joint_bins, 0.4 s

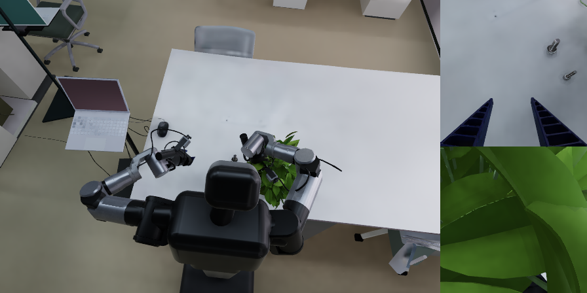R joints -87 -44 89 -85 -93 93 113, 314 -209 129, -34 -38 -86, -64 77 -8, 7. L joints -16 73 -23 -129 51 47 69, 403 191 197, 58 -40 -71, -57 -82 0, 54. Camera -190 -2 1410, 48 3 -88, 10 -99 2

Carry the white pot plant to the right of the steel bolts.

129 133 124 158 114 129 142 0 128 128 128 128 128 128 128 136
